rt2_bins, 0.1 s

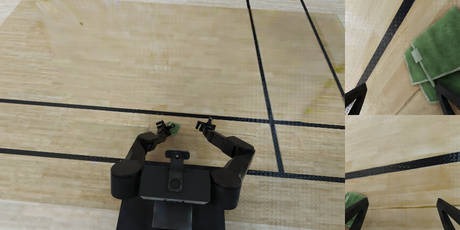R 550 -196 152, 76 14 -63, -4 -96 -27, 99. L 549 117 48, 77 -3 -64, -54 -56 -63, 99. Camera -117 9 1459, 48 3 -88, 9 -100 1

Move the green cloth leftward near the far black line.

0 128 128 128 128 128 128 2 126 126 127 122 129 134 3
